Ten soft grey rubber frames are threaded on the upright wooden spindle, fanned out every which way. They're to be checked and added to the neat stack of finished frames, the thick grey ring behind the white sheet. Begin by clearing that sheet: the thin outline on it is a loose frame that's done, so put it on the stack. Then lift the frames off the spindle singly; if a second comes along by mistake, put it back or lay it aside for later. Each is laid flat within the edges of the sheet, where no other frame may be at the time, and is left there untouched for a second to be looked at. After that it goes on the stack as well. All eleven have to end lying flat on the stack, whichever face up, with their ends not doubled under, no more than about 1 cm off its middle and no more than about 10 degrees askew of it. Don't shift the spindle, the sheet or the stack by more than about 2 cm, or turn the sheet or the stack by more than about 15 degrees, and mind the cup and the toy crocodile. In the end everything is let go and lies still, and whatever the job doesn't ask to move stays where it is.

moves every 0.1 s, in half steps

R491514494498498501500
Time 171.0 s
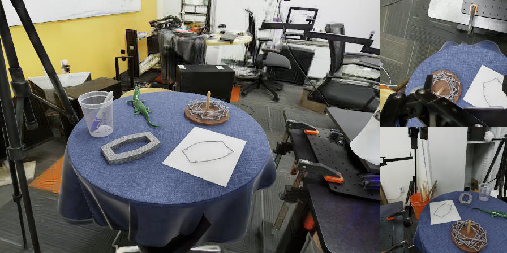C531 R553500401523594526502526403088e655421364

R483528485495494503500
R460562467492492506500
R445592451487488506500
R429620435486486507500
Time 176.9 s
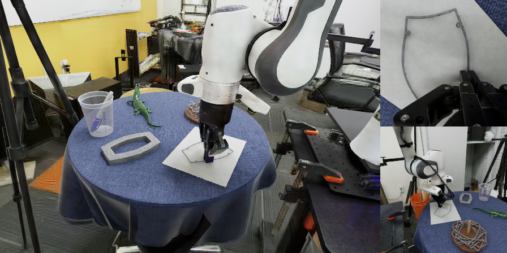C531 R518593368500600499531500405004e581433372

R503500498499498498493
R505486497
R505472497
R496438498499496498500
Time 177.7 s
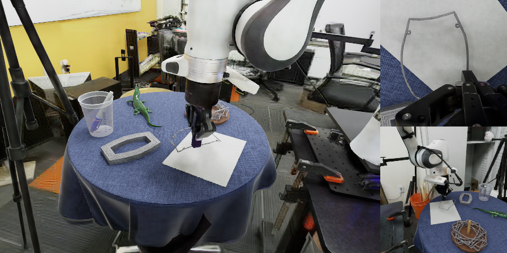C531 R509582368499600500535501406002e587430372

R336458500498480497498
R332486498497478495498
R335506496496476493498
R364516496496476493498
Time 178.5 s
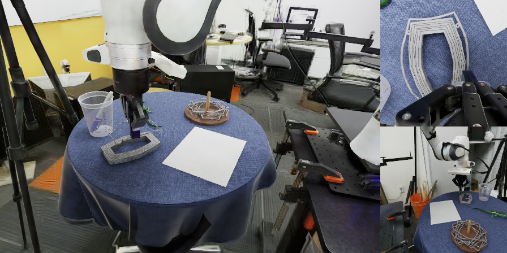C531 R471578368499600501551501414002e569444374

R486490497496490498498
R498488497496494498498
R502488496497494495498
R505488497497494495498
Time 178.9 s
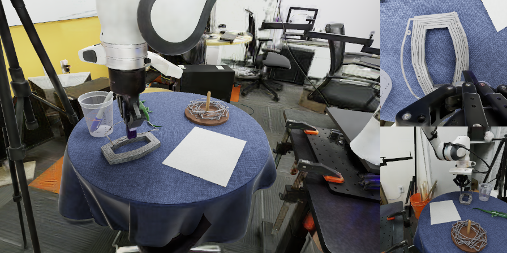C531 R469578368500600501553501415002e569445374

R505488497498494497498
R503490498
R504492499
R504494499
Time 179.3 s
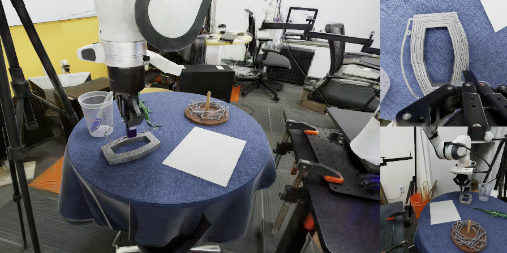C531 R469577368501600500555499416002e569445375

R504496499
R503496501
R503496501
R503496501
R503496501
R503498501
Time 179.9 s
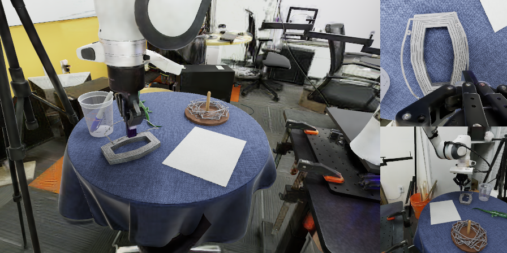C531 R469577368501600499555499416002e569445375

hold
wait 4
R502520499500502500498
R501542497500504500498
R498560497
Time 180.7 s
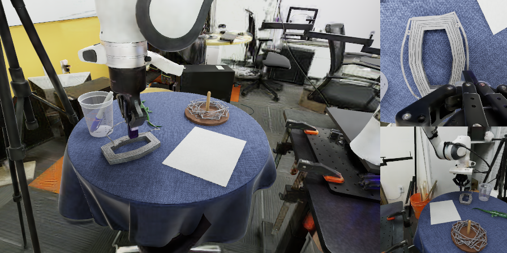C531 R471578367502600499555498416002e568446375

R491576497499508503498
R484572498499508503498
R483562500501506504498
R477542501502506506498
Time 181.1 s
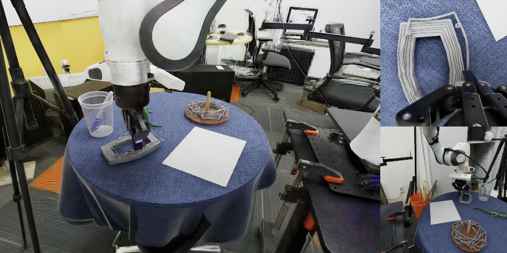C531 R473587367503600499554497416002e566449376

R474524501502504506498
R472514502502504506498
R472512502502504506498
R474512501502504506498
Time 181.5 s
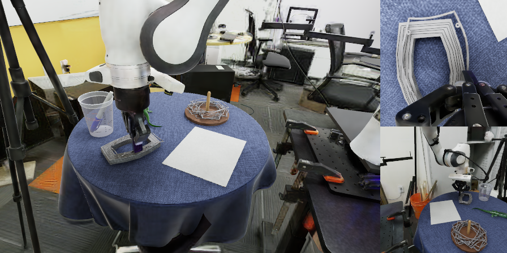C531 R473588367503600499554497416002e565450376

R474512501502504506498
R477512501501504504498
R484510501
R490508500
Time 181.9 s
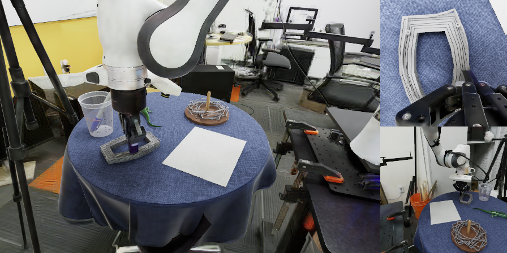C531 R470589367501600499552499415002e564451375

R497504499
hold
hold
R503496501
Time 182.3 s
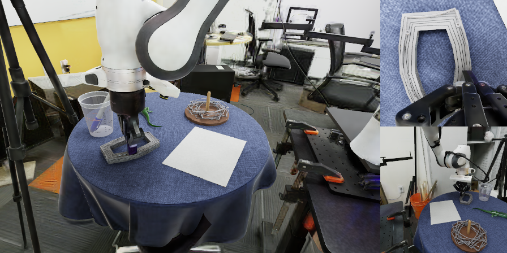C531 R469589367501600499552499415002e563452375

R504496499
R504496499
R504496499
R504496499
R504496499
R504496499
R504496499500500500514
R504496499500500500512
R504498499500500500510
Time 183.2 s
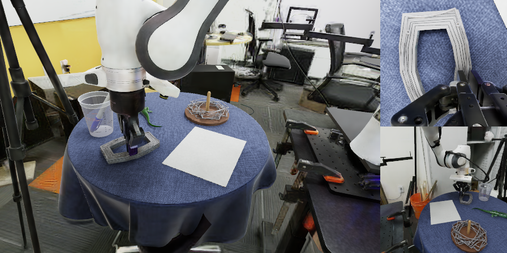C531 R469589367501600499552499415013e563452375

R504498499
R504482499
R504466499
R519434514
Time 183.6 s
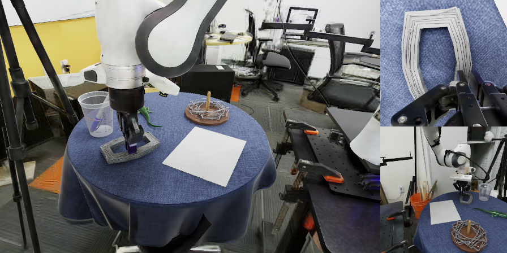C531 R468587367499600499552500415014e565450375

R534408528
R568396565499498496500
R597392596499496496500
R621402618497492495500
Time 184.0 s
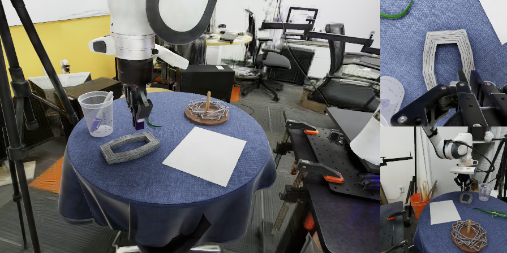C531 R474573377499600501552502415014e574441377

R637412627495490496500
R644430627495490496500
R646442623495490496500
R645462621494490499500
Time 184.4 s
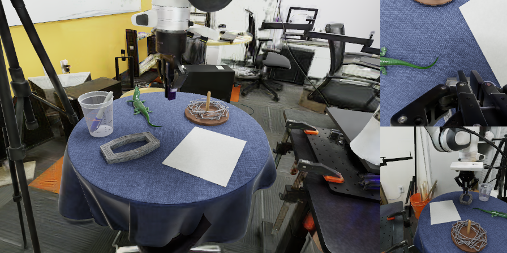C531 R493563400501600501555501416014e589429382

R642476624494488499500
R630488620496488501500
R615496613495490503500
R587500586496490505500
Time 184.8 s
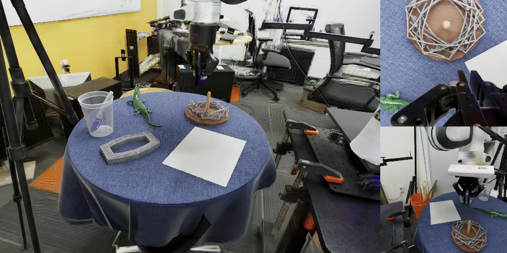C531 R513561420503600501558499418014e600424385

R563500561496490505500
R539500536496490505500
R522498521496492505500
R507498510496494505500
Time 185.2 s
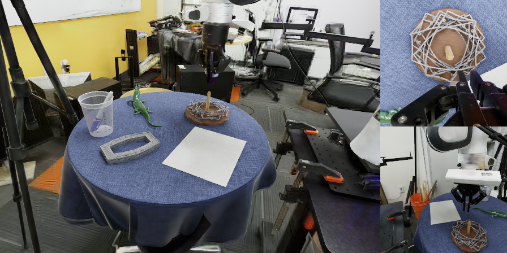C531 R521561426503600500560498420014e603423385

R499498506498494504500
R495498503498496504500
R494498502498496504500
R494498502498496504500
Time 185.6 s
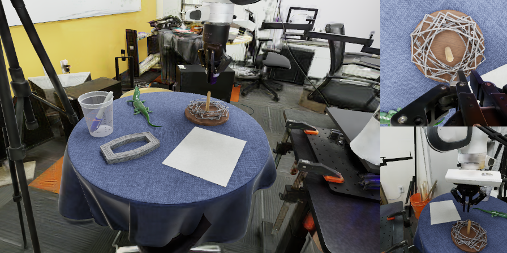C531 R521561427503600500560498420014e604423385

R494498502498496504500
R494498502
hold
hold
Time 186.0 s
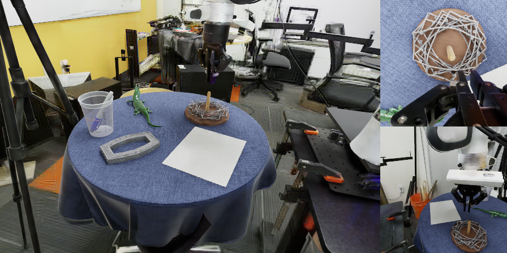C531 R521561427501600499562499421014e604423385

hold
hold
hold
hold
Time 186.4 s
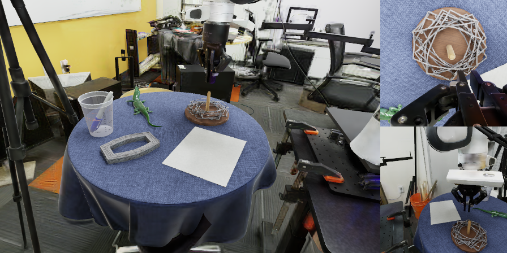C531 R520561427501600499562499421014e604423386

hold
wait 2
R497502502498484501500
R492502503498466501500
R484504508497442502500
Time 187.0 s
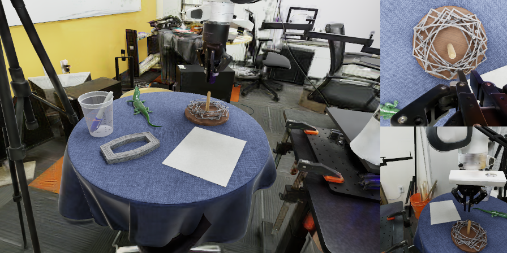C531 R520561427501600499567499426014e604423386

R476508511494426502500
R464510515494410502500
R459516518493400500500
R458520516492394498500
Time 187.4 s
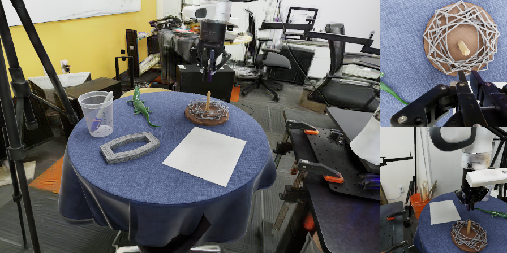C531 R517560428499600498594500467014e603424388

R463520513489392495500
R469520511489396495500
R472516509489400495500
R477514509492414496500
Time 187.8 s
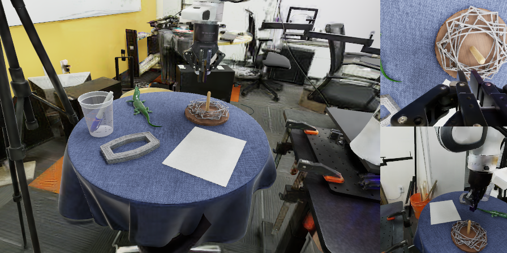C531 R514562429501600494598500519014e599426391

R481512508494426495500
R488512508496450493500
R493512507497472492500
R497510509498486494500
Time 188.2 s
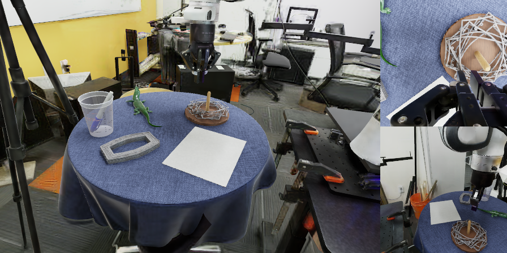C531 R512562429501600493591502542014e598427393

R498510508500492493500
R501510509500494493500
R500510507500494493500
R500508507500496493500
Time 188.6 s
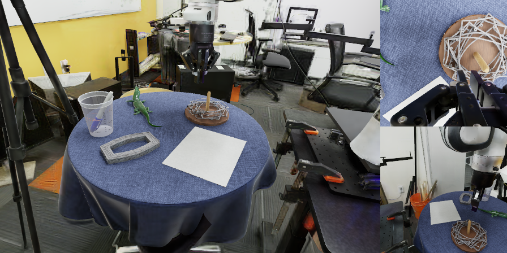C531 R512563430503600492590500544014e597428394

R499508506
R498504504
hold
hold
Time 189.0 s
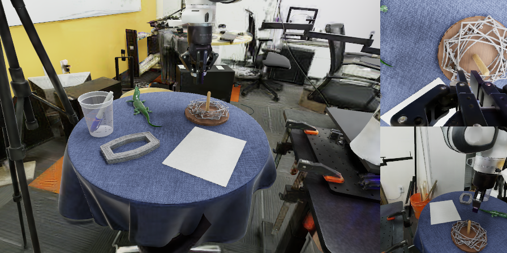C531 R512564431505600492589499546014e596429395

hold
hold
hold
hold
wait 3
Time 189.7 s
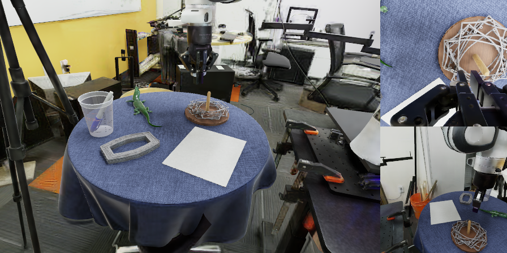C531 R512564431505600492589499545014e596429395

hold
R498514508
R494530516
R490562521
R486590526
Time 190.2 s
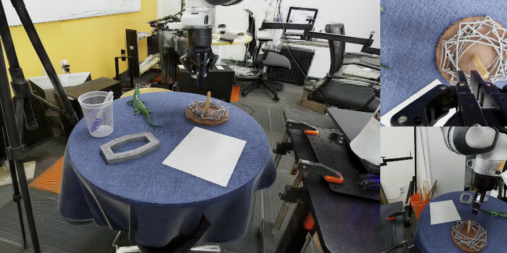C531 R512566431506599492589498545014e594430396

R482600524
R484598518
R485582513
R485564510
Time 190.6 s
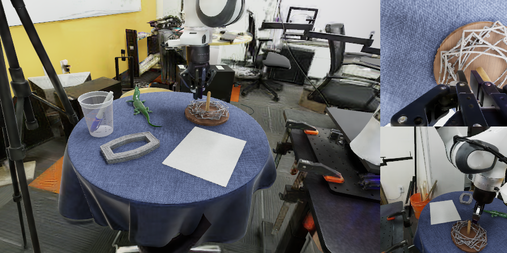C531 R512579432507599491589498545014e589435401

R485546510
R486536512
R486526512503500505500
R486520512
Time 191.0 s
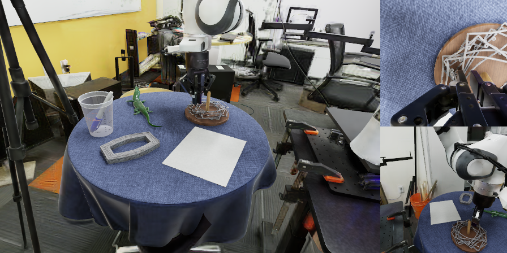C531 R512583432507599491589498545014e587438403

R489516512
R489514512
R489512512
R491512511
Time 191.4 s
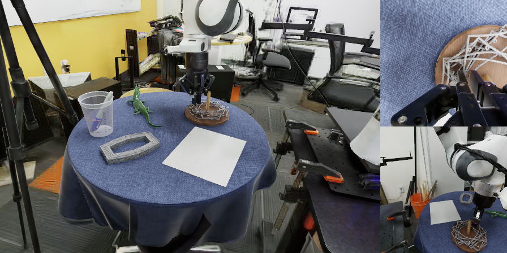C531 R511583433506599492589499545014e587438403

R491512508
R493510504
R496506501
hold
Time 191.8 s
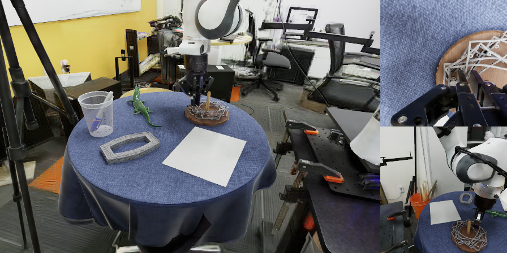C531 R511585433505600492589499545014e586439404

hold
hold
hold
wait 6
R502498499500500500486
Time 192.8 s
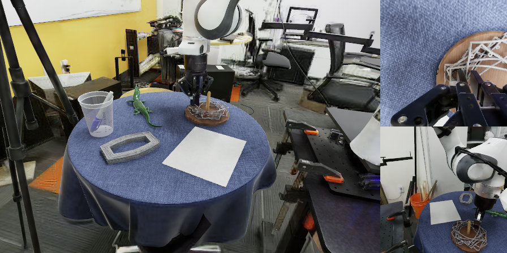C531 R510585434505600493589499545012e586439404

R501498502500500500486
R502498499500500500490
hold
R502486499
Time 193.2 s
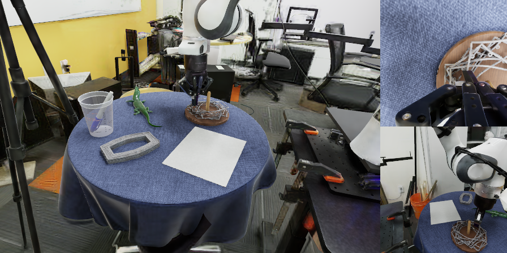C531 R510585434505600493589499545002e586439404

R502474499
R503446498
R505422497
R509398492504500502498
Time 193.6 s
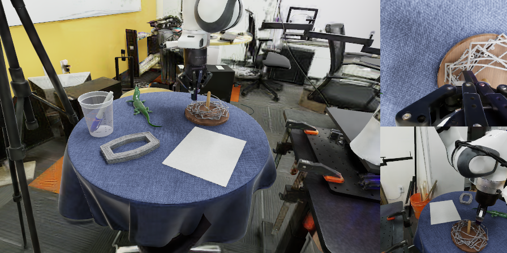C531 R509578435504600495589499545002e588436401

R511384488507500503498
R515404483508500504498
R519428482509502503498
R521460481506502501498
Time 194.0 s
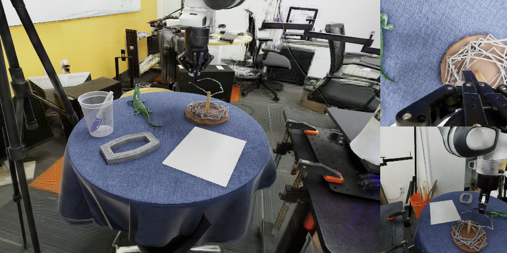C531 R508564435500600500589500546001e595430396

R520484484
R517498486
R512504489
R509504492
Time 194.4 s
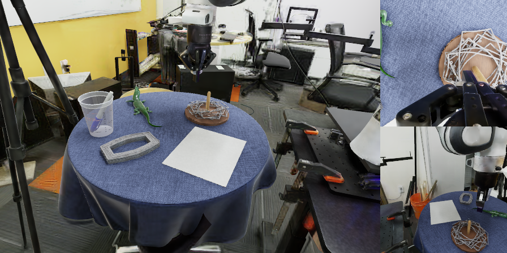C531 R510563434500600500589500546000e596428394

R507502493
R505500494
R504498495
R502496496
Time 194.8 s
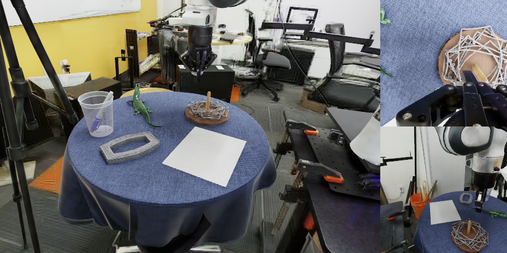C531 R510564433501600500589499545000e596428394

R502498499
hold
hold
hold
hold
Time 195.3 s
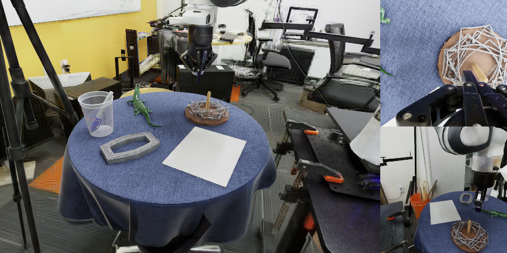C531 R511563433501600500589499545000e597428393

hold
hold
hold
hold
